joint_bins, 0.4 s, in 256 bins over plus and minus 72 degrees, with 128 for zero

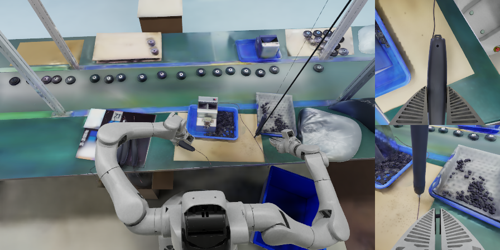R joints -82 -61 32 -108 44 -51 27, 484 -470 76, 61 19 -77, 31 -95 0, 9. L joints -48 35 118 -113 -10 42 -56, 501 95 78, 17 3 -98, -82 56 -13, 40. Camera -95 39 1341, 49 0 -87, -4 -100 -2

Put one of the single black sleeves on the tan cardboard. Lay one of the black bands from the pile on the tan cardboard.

129 130 125 121 130 124 121 1 136 116 117 133 120 148 133 69
